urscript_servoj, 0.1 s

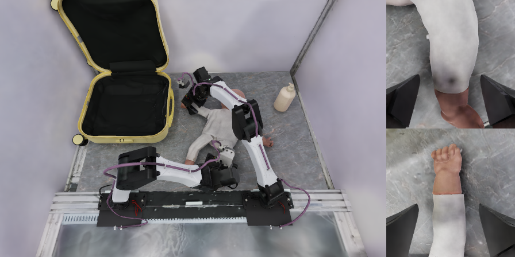R joints 27 143 127 -46 -20 -29, 480 -3 31, 21 51 -83, 88 -46 -6, 87. L joints -84 113 68 -13 -39 -47, 131 -117 25, 66 -34 -67, -44 -90 2, 82. Camera -181 -8 937, 50 1 -86, 0 -100 -1
servoj([0.4764, 2.5037, 2.2081, -0.7998, -0.3559, -0.5016]) # right
rq_move(2) # right
servoj([-1.4662, 1.9696, 1.1792, -0.2323, -0.6815, -0.8178]) # left
rq_move(15) # left

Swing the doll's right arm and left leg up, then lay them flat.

servoj([0.4727, 2.5070, 2.2073, -0.7983, -0.3554, -0.4963]) # right
rq_move(0) # right
servoj([-1.4629, 1.9617, 1.1916, -0.2379, -0.6824, -0.8142]) # left
